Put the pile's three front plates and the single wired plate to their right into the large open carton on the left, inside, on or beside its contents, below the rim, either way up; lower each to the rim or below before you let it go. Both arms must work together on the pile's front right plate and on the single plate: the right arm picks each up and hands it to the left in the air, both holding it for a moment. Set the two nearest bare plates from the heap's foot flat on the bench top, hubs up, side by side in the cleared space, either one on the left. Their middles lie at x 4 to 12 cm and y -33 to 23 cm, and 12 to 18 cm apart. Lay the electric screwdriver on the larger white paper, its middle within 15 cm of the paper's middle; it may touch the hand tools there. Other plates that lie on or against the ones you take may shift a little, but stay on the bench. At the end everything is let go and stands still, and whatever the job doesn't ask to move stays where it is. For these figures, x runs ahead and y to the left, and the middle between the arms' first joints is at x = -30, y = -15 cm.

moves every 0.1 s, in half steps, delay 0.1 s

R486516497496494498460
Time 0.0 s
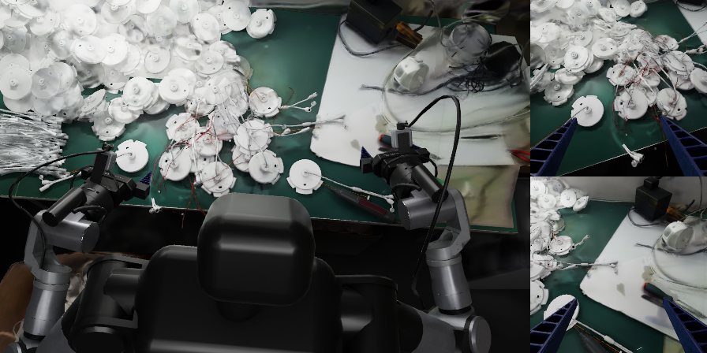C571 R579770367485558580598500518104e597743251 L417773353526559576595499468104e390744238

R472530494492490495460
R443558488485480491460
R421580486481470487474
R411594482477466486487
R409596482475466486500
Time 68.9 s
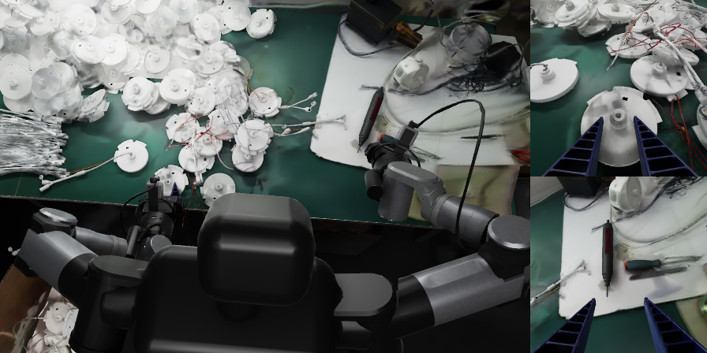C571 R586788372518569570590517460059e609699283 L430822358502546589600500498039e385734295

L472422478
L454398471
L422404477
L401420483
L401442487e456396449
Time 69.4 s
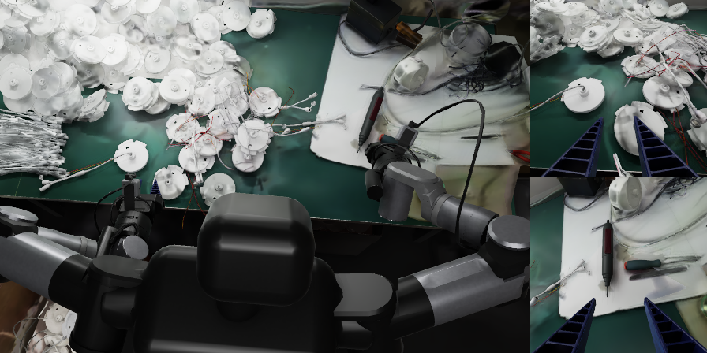C571 R586788372518569570590517460059e609699283 L414800353502546589600500498039e374716290

L417456490e473418454
L443472492
L464482497
L486494497
L494500498
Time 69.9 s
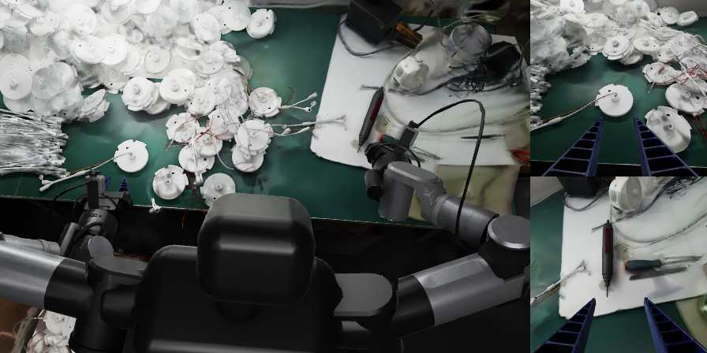C571 R586788372518569570590517460059e609699283 L401792352502546589600500498039e369700283

L498502498
L498502498
hold
L498502498
hold
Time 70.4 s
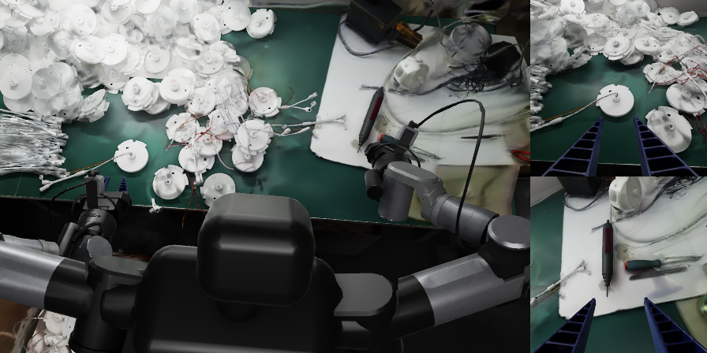C571 R586788372518569570590517460059e609699283 L401793352502546589600500498039e369700283

hold
hold
hold
hold
hold
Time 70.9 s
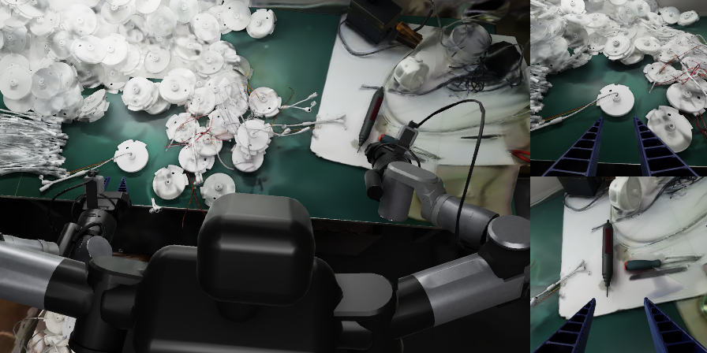C571 R586788372518569570590517460059e609699283 L401793352502546589600500498039e369700283

hold
hold
hold
hold
hold
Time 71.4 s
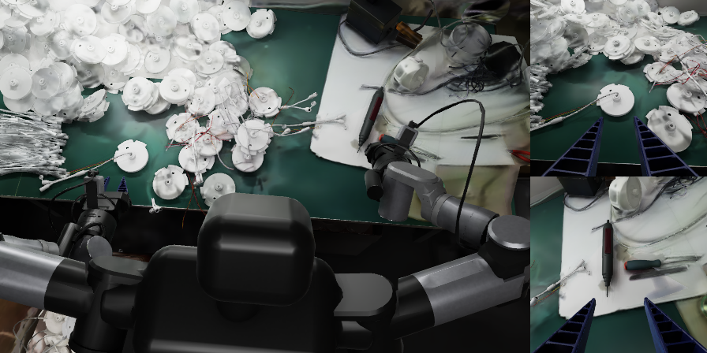C571 R586788372518569570590517460059e609699283 L401793352502546589600500498039e369700283

done
